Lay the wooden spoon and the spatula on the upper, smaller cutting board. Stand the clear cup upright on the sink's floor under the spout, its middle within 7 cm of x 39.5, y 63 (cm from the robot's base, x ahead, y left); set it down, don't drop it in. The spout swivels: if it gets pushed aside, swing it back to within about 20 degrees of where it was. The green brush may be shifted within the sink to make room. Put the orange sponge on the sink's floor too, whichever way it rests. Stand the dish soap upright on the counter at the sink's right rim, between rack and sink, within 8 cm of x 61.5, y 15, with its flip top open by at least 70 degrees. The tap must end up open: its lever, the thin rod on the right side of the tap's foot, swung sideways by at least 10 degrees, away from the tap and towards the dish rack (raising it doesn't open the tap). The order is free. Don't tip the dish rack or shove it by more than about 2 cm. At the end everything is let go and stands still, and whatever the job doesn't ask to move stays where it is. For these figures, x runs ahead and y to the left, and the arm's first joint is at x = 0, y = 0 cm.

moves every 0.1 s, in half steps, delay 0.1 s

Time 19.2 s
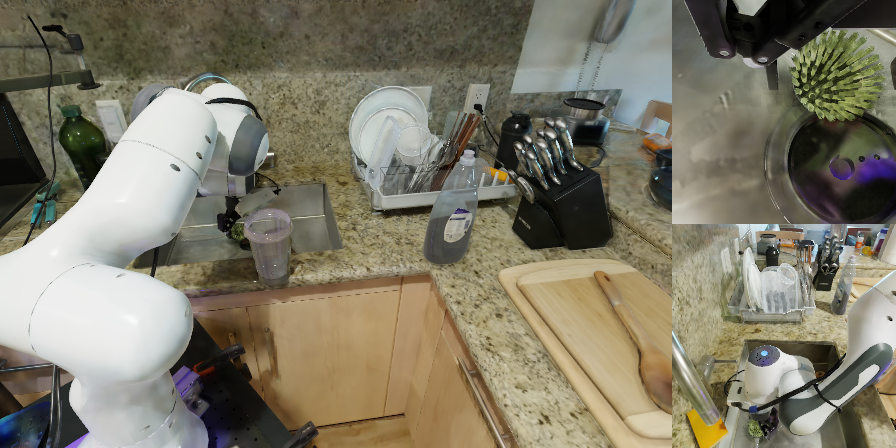C535 R416686497488599509439500421083e444558394

R498502502
hold
hold
hold
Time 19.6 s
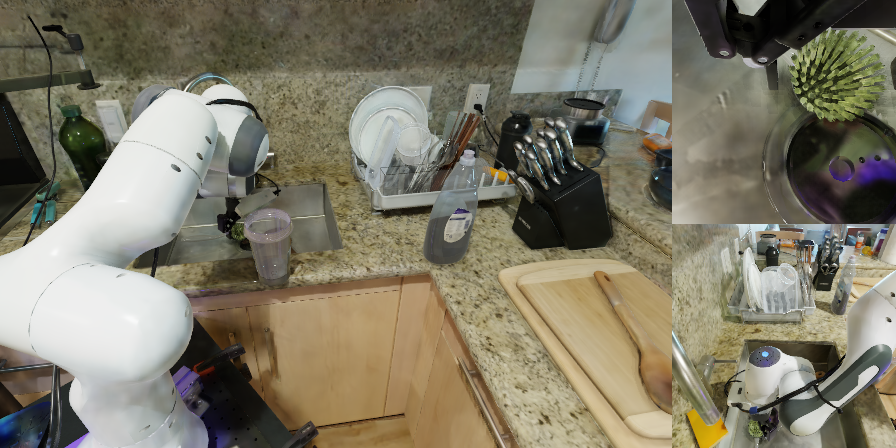C535 R416686497488599509439500421083e444558394

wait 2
R500498498500500500460
R500498498500500502460
R500498498500500502460
R500498498500500502460
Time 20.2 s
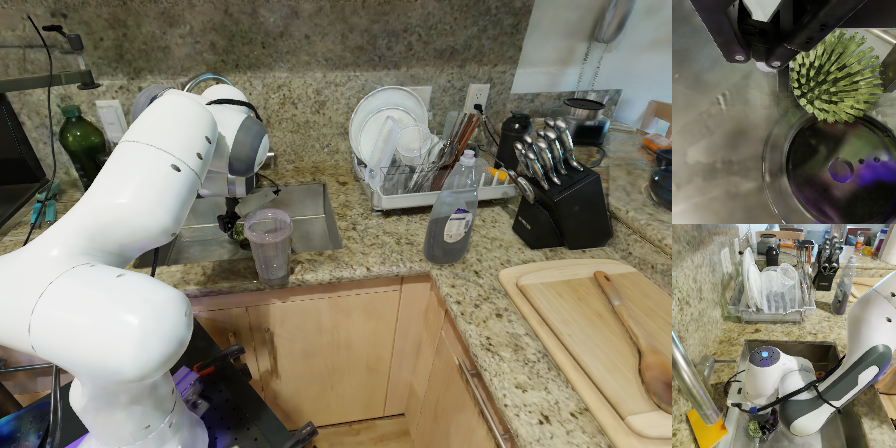C535 R416686498488599509439500421065e444558394

R500500498500500502460
R501502496500500502460
R501500496500500502460
R501500496500500502460
